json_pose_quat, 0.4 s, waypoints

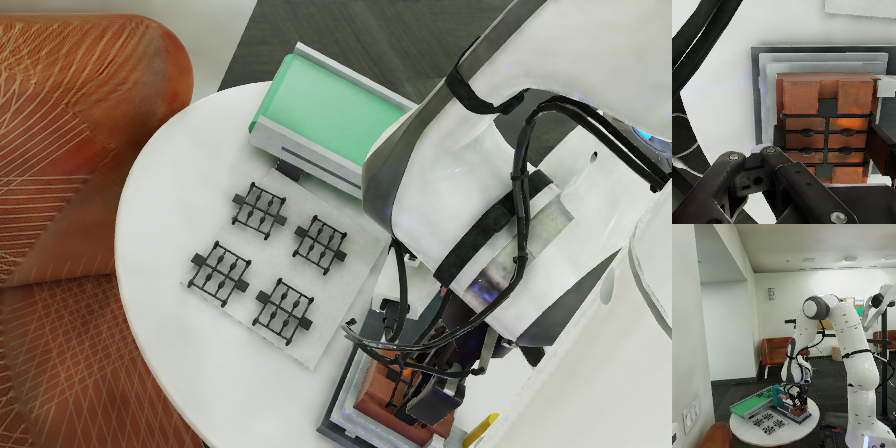R 291 -286 62, 0 0 -100, 77 -63 0, 62. Camera 0 197 702, 52 -50 -69, -30 -86 40
{"arm": {"position": [0.291, -0.286, 0.062], "rotation": [0.000, 0.904, 0.428, -0.003], "gripper": 0.062}}

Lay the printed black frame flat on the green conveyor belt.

{"arm": {"position": [0.291, -0.284, 0.080], "rotation": [0.000, 0.900, 0.436, -0.003], "gripper": 0.021}}
